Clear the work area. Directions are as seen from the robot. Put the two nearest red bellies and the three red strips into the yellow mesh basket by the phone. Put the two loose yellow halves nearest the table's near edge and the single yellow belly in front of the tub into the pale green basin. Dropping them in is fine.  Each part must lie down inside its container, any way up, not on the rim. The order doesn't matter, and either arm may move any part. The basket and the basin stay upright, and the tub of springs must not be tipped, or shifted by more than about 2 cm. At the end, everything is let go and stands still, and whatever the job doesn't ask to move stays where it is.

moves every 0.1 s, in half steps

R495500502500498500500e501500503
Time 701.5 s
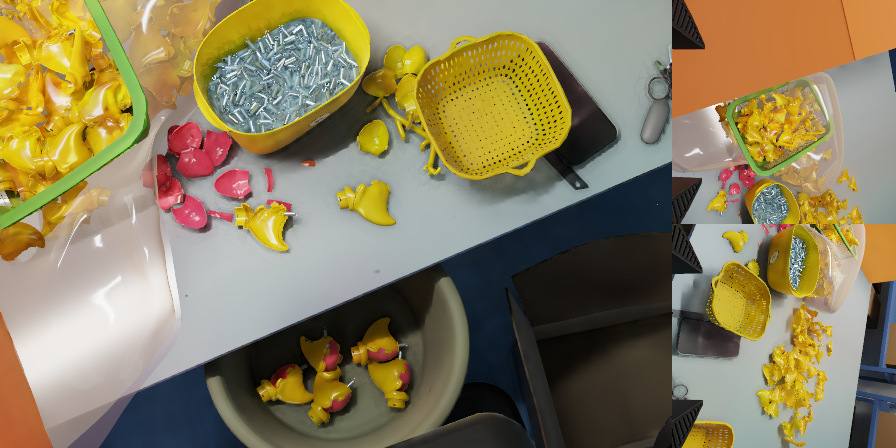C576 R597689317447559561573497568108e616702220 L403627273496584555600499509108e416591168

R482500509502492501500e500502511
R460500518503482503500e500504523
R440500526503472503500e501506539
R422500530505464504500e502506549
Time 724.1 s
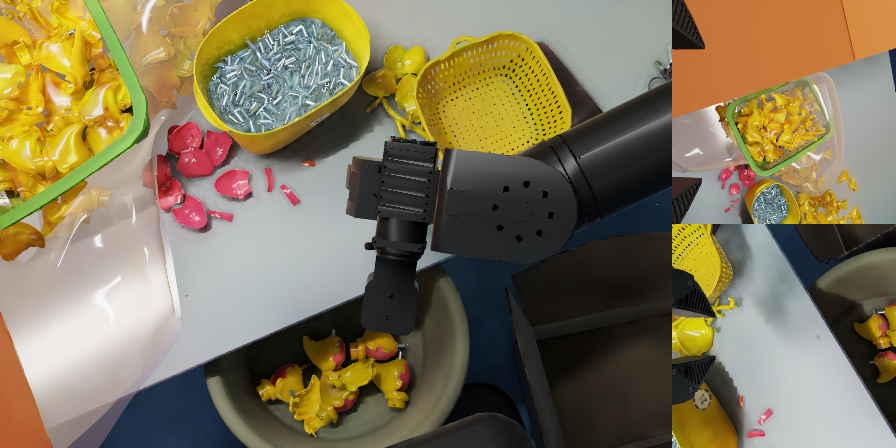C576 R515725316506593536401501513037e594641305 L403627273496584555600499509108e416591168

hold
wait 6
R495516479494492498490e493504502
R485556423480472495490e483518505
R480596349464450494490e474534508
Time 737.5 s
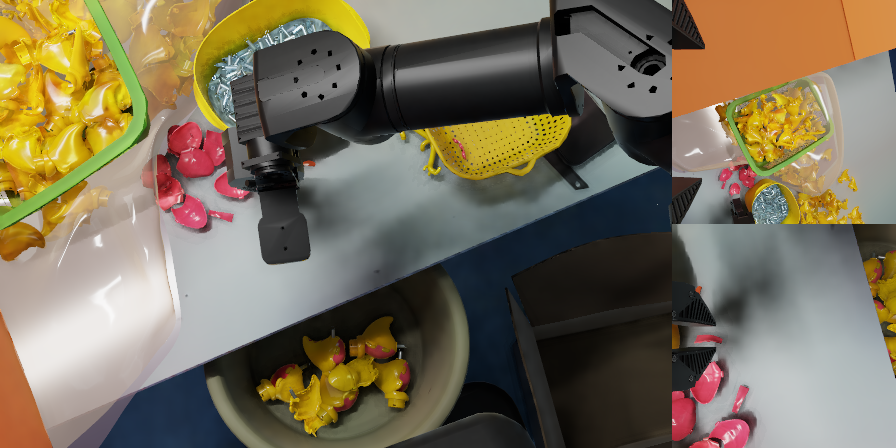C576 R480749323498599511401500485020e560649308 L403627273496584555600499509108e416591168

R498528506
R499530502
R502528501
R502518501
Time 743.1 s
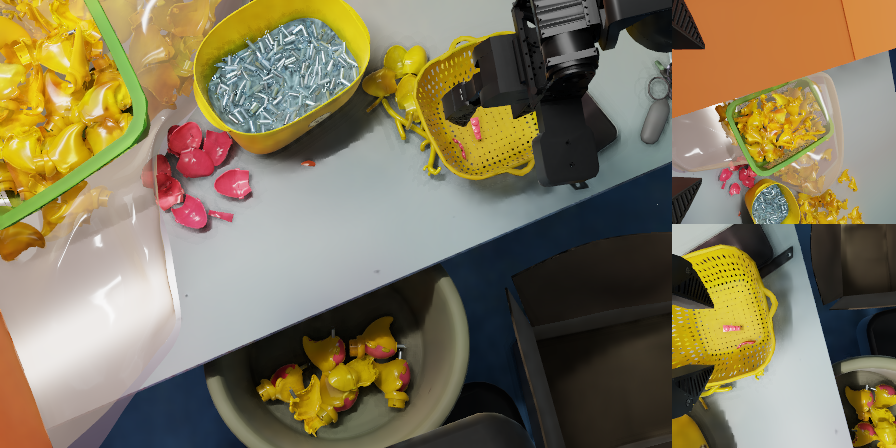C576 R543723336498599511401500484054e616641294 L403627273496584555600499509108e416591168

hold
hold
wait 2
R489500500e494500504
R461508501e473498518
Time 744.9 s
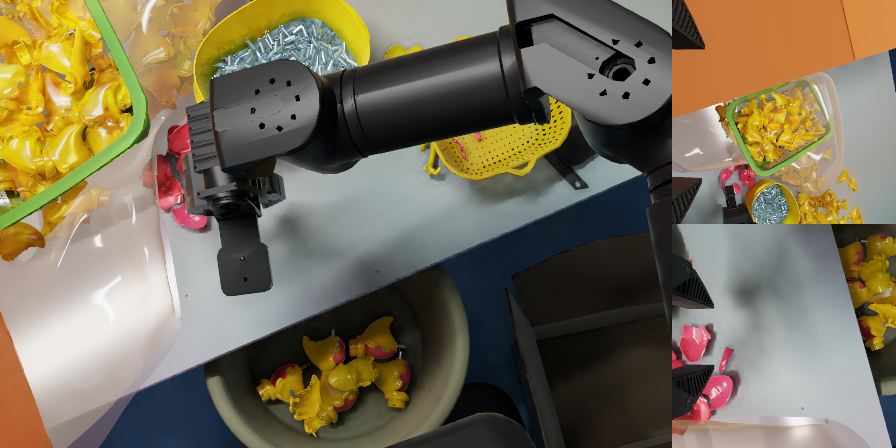C576 R470743314498599512401500484054e553646307 L403627273496584555600499509108e416591168

R496504499
hold
hold
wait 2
R497510508
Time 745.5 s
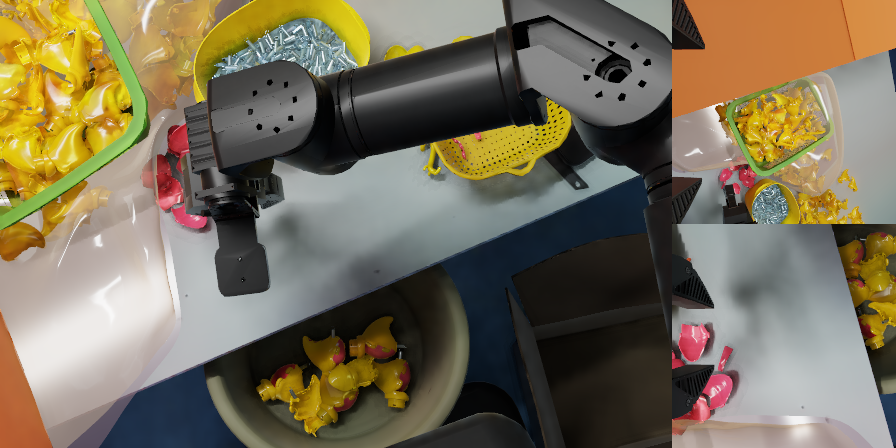C576 R470744315498599512401500485054e553646307 L403627273496584555600499509108e416591168

R495518515500504500500
R493522519
R493524519500504500500
R495524520500504500500
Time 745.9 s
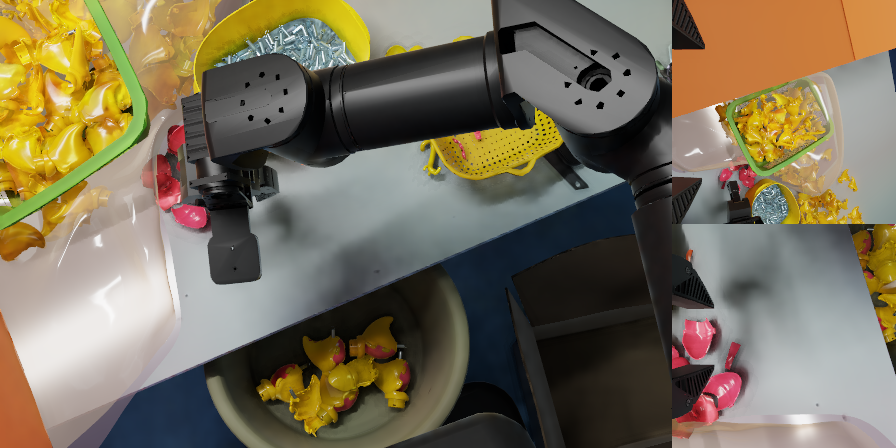C576 R468748319498599512401499488054e550649306 L403627273496584555600499509108e416591168

R495524520499504497500e491530495
R497520516e493530495
R496524505
R497526501
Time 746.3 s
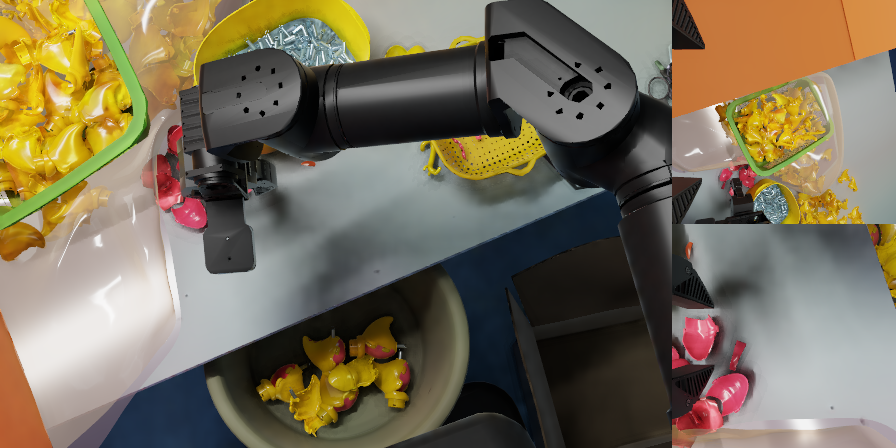C576 R468752321499599512401500490054e549654305 L403627273496584555600499509108e416591168

R499530502
R502522501
R504514501
R502506501500500500460e506514500
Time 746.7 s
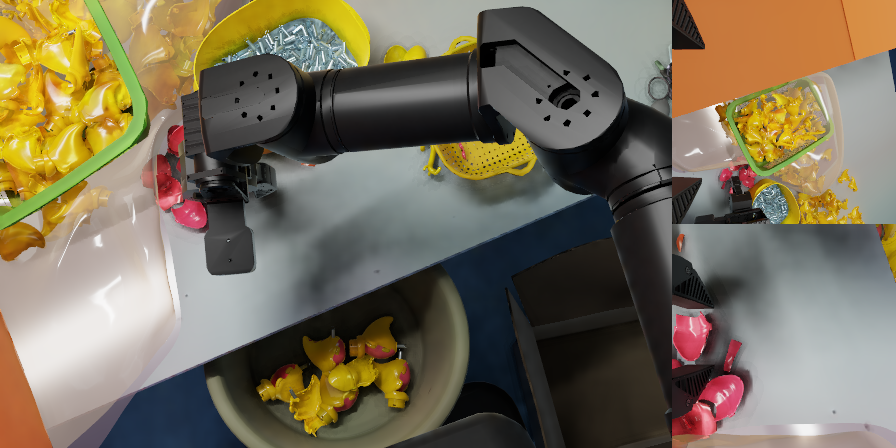C576 R467755322499599512401500489050e548656304 L403627273496584555600499509108e416591168

R502504501500500500460e508512501
R501502498499500502460
R503502499500500500460
R503502499500500500460
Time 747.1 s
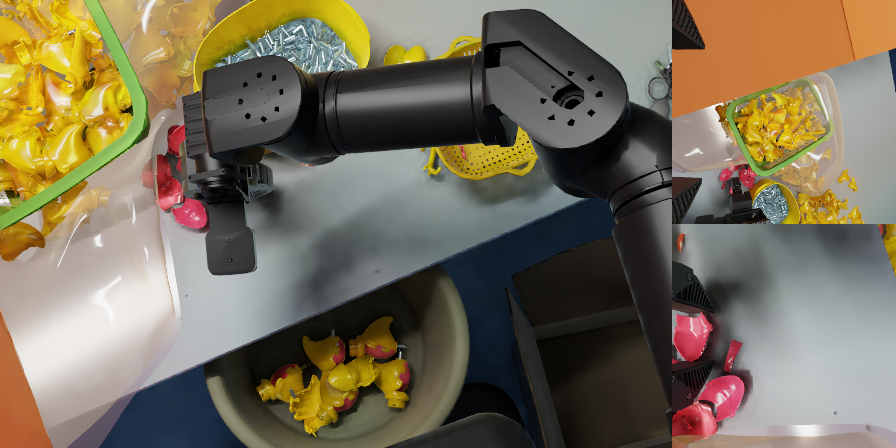C576 R467755322499599512401500490045e549656305 L403627273496584555600499509108e416591168

R502478494
R503454492
R538434501496498501490
R580430507491496501490
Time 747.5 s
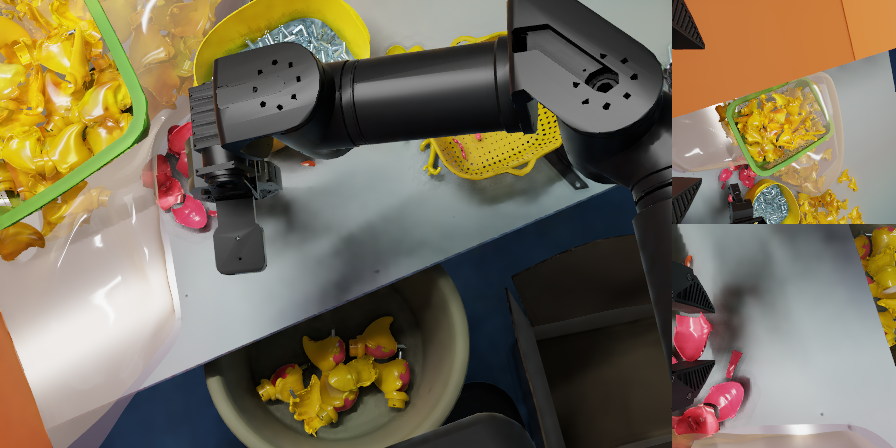C576 R473747320499600509401500488045e555652307 L403627273496584555600499509108e416591168

R604430513490494499490
R600428510490494499490
R555454506
R515482505
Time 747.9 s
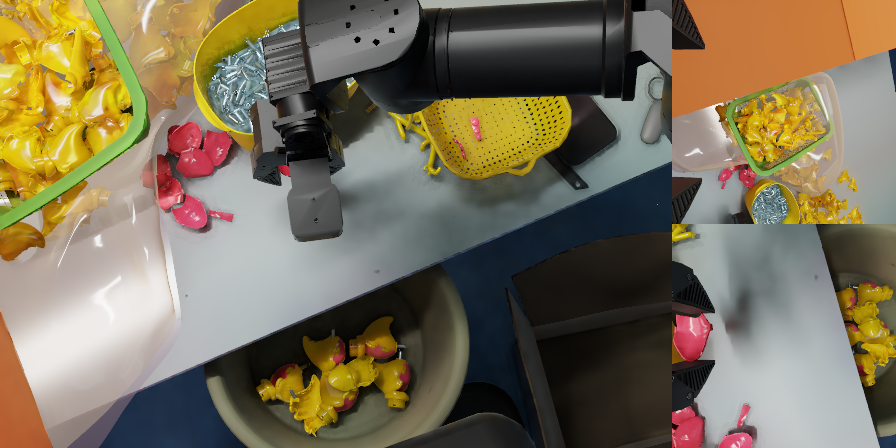C576 R489737322500600503401501486045e571646309 L403627273496584555600499509108e416591168

R497496497
hold
hold
R506496506e508498501
R528494524e523494500
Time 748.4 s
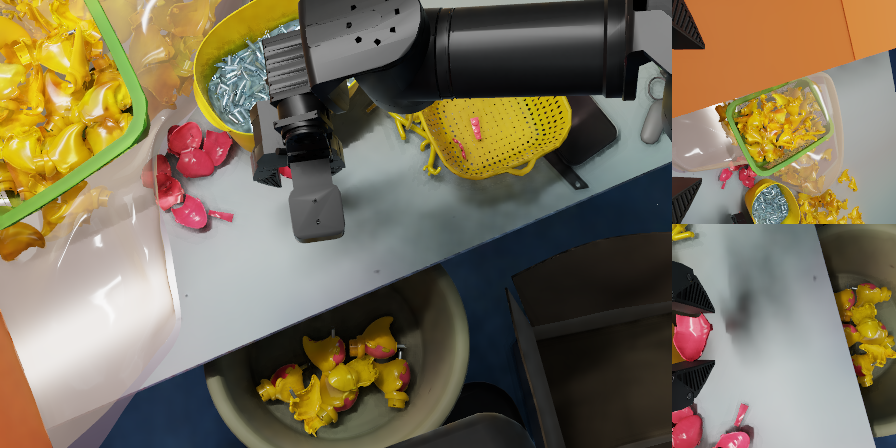C576 R490736322500600503401500485045e572646309 L403627273496584555600499509108e416591168

R559488550e545490499
R590484571502500501490e565488495
R615480578e577486491
R634476576499502497490e584486485
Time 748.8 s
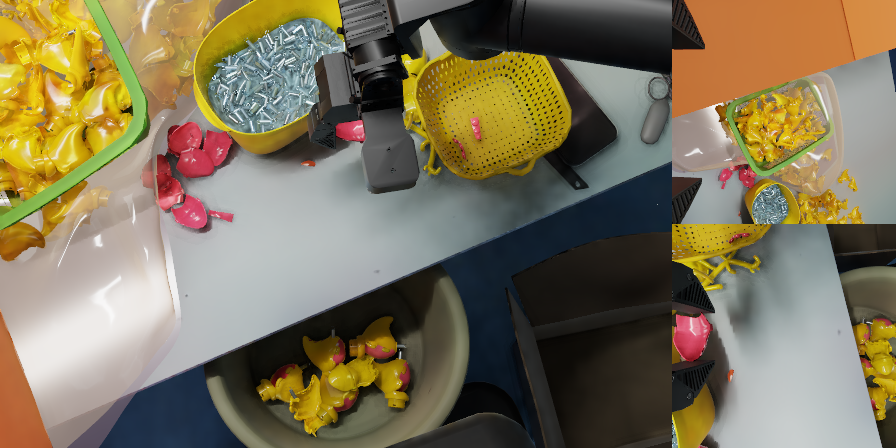C576 R508733334500600502401500483045e585644308 L403627273496584555600499509108e416591168

R646474568e583488480
R647476558498502499490e583490476
R642478543e577492474
R625482529498502499490e564494474
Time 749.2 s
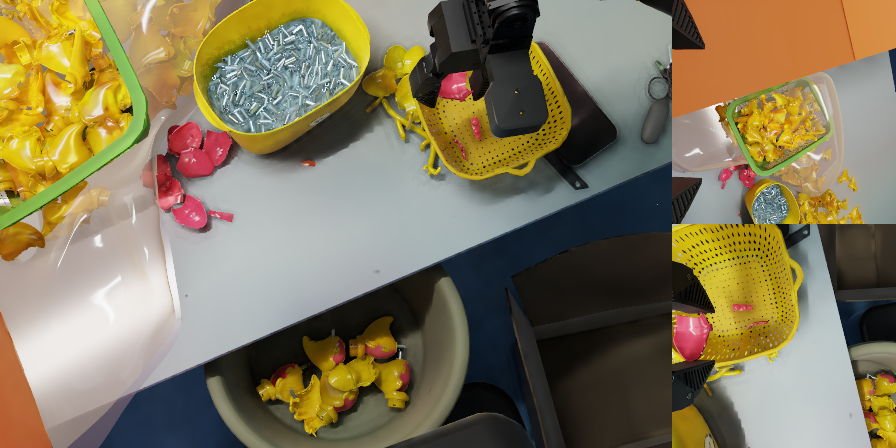C576 R534728343500600501402500482045e599642304 L403627273496584555600499509108e416591168

R597486515e548496478
R561492508498502499490e528498486
R526498505e510498495
R508500503
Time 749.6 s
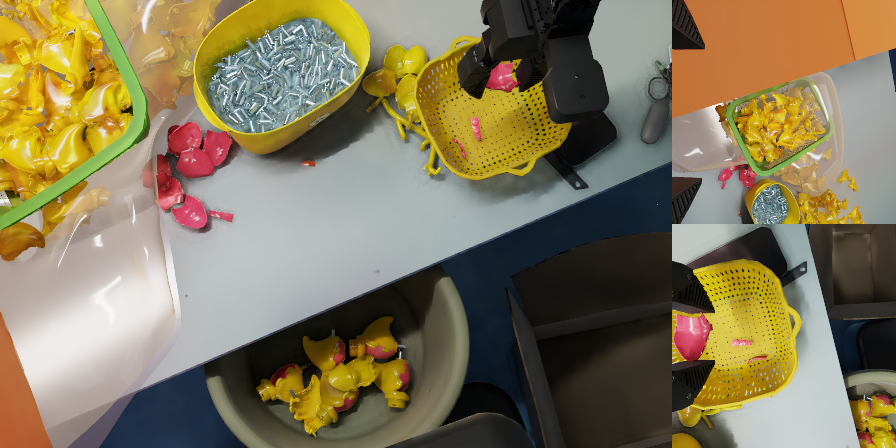C576 R547726345500600500401500483045e606641301 L403627273496584555600499509108e416591168

hold
hold
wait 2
R502502501500500500514
R500502500500500500511
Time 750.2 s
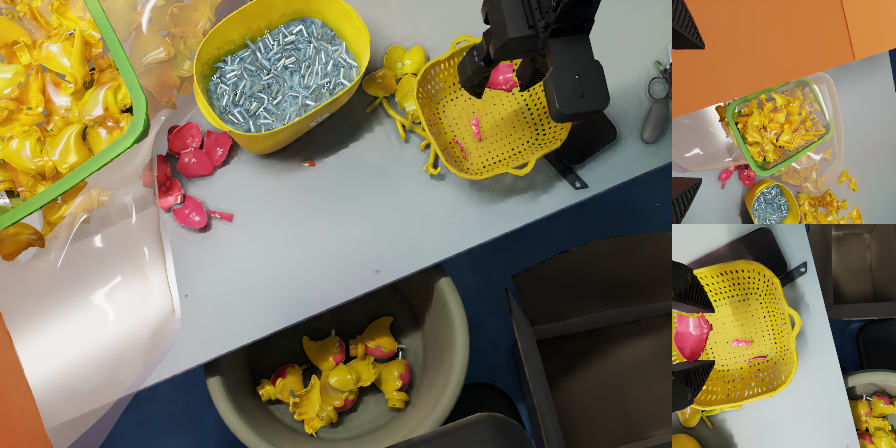C576 R547726345500600499401500483049e606641301 L403627273496584555600499509108e416591168

R500500500500500500509
hold
hold
hold
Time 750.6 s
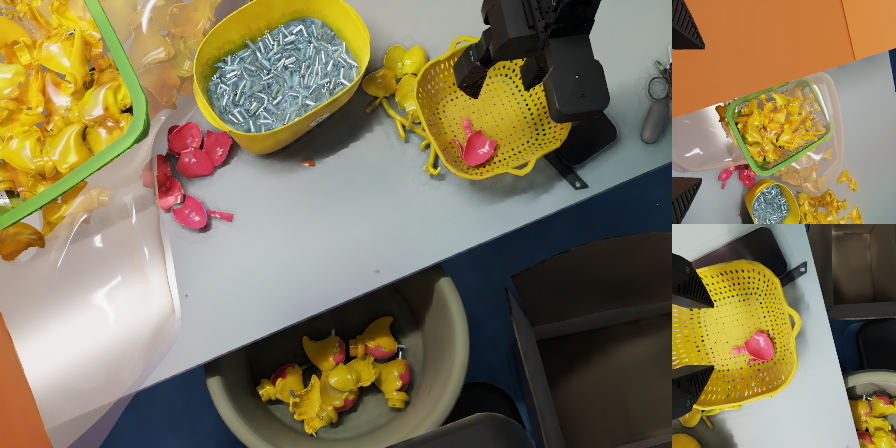C576 R547726345500600499401500483055e605641301 L403627273496584555600499509108e416591168

hold
R463474485503484503469
R421448470506468506469
R435458480504474506477
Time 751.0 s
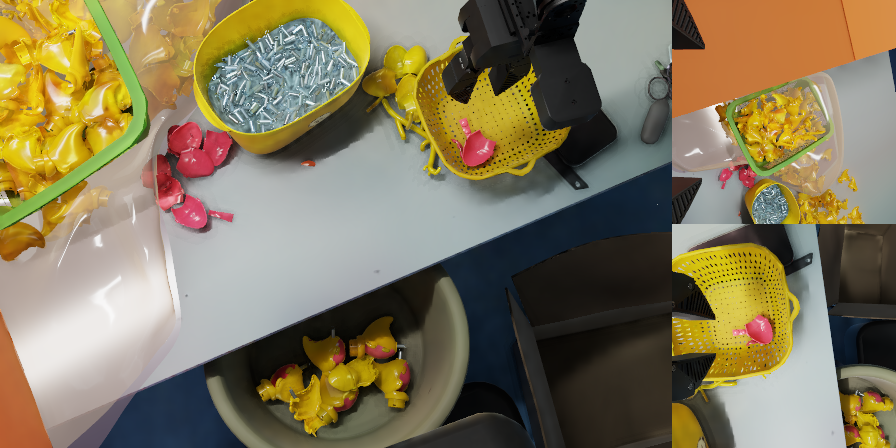C576 R539721342498600501404499471029e603639302 L403627273496584555600499509108e416591168

R477482494501492503492
hold
hold
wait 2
R492504499502496501500e495500502
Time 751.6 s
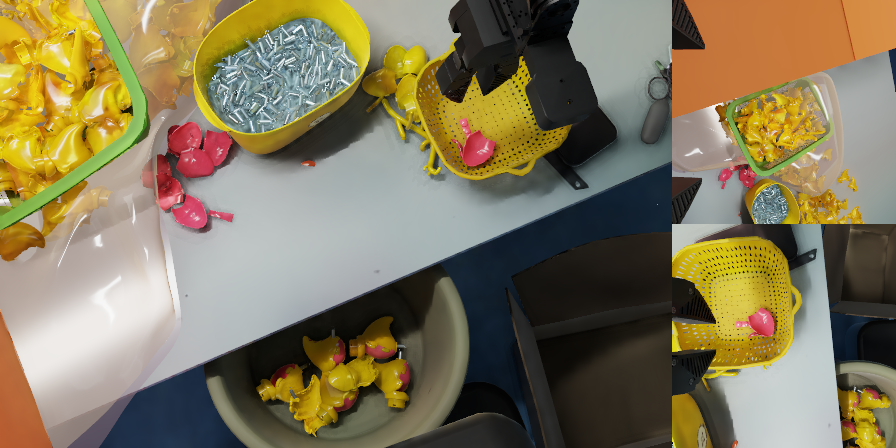C576 R537720342497600502405498469025e601638302 L403627273496584555600499509108e416591168

R465514498506486500500e478500509
R428526494510474501500e453500520
R394538482511462504500e429502526
R373546469513452506500e412504527
